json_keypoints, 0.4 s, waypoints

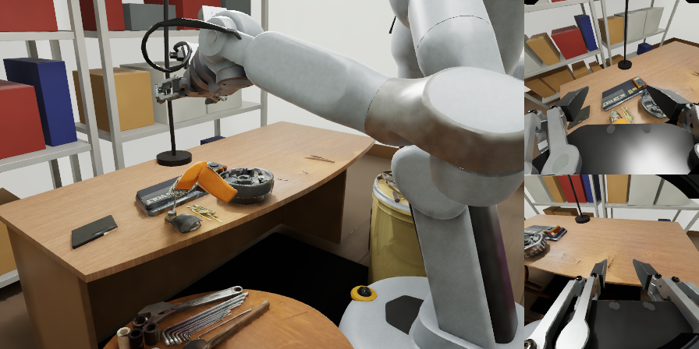R 324 -324 164, 86 19 -46, 21 -98 -3, 47. L 437 341 289, 82 -36 -43, -44 -89 -9, 98. Camera -213 900 448, 58 -74 -35, -79 -62 1
{"right": {"points": [220.4, -347.9, 219.8, 317.1, -291.5, 164.9, 331.0, -357.5, 163.2]}, "left": {"points": [338.5, 384.9, 341.5, 411.3, 288.4, 284.2, 463.4, 394.2, 294.5]}}

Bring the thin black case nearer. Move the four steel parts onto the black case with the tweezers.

{"right": {"points": [304.0, -302.6, 212.9, 375.5, -266.3, 120.0, 381.4, -316.7, 118.7]}, "left": {"points": [411.4, 440.8, 305.9, 442.0, 353.9, 208.8, 523.3, 436.6, 232.6]}}
